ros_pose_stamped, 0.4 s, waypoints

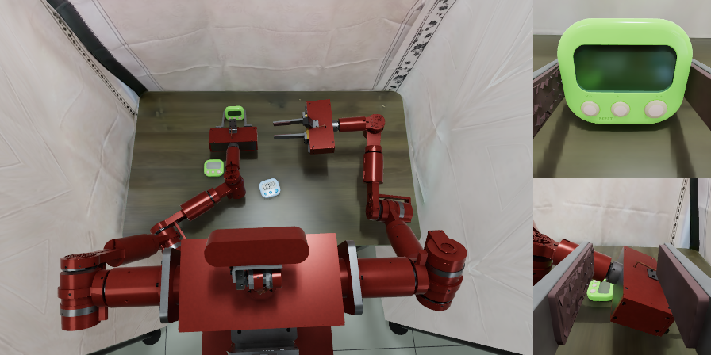R 458 -62 199, 0 100 -10, 100 0 0, 38. L 604 86 37, 92 0 -39, 0 -100 1, 69. Camera -16 -18 1202, 30 0 -95, -4 -100 -1
right_pose: {position: {x: 0.4581, y: -0.0622, z: 0.1993}, orientation: {x: -0.524, y: -0.523, z: -0.476, w: 0.475}}
right_gripper: {position: 0.0375}
left_pose: {position: {x: 0.6038, y: 0.0861, z: 0.0372}, orientation: {x: 0.833, y: 0.003, z: 0.553, w: 0.001}}
left_gripper: {position: 0.0686}

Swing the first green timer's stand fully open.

right_pose: {position: {x: 0.4581, y: -0.0622, z: 0.1992}, orientation: {x: -0.524, y: -0.523, z: -0.476, w: 0.475}}
right_gripper: {position: 0.0376}
left_pose: {position: {x: 0.6038, y: 0.0869, z: 0.0322}, orientation: {x: 0.834, y: 0.003, z: 0.552, w: -0.001}}
left_gripper: {position: 0.0541}
